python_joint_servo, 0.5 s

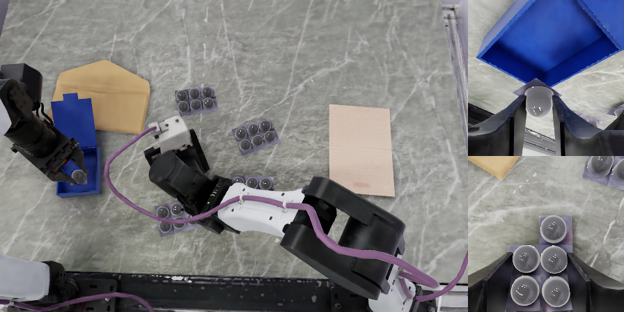R joints 64 121 65 19 30 20, 290 116 31, 75 41 -52, 48 -88 0, 50. L joints 8 93 60 -61 1 -46, 233 305 70, -6 -4 -100, 80 -60 -2, 23. Camera 15 -10 833, 33 0 -94, 3 -100 1
right.servo_j([1.116, 2.108, 1.135, 0.331, 0.515, 0.342])
right.gripper.move(0.050)
left.servo_j([0.131, 1.625, 1.039, -1.060, 0.020, -0.800])
left.gripper.move(0.023)

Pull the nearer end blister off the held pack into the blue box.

right.gripper.move(0.045)
left.servo_j([0.148, 1.618, 1.021, -1.042, 0.039, -0.808])
left.gripper.move(0.018)
